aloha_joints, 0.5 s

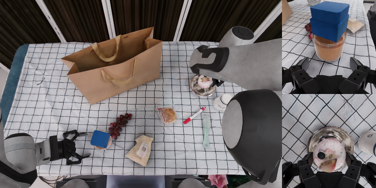R joints 9 16 -20 -132 10 147 -14, 514 -356 100, 0 0 -100, -76 -65 0, 67. L joints -1 20 35 -168 -76 110 143, 214 214 40, 23 -83 -50, -96 -27 -1, 85. Camera 131 -28 860, 37 -1 -93, -1 -100 0
[-0.021, 0.347, 0.613, -2.927, -1.333, 1.925, 2.493, 0.99, 0.162, 0.278, -0.350, -2.311, 0.167, 2.567, -0.245, 0.79]

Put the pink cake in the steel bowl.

[-0.021, 0.347, 0.613, -2.927, -1.333, 1.925, 2.493, 1.00, 0.159, 0.277, -0.347, -2.321, 0.167, 2.577, -0.244, 0.31]
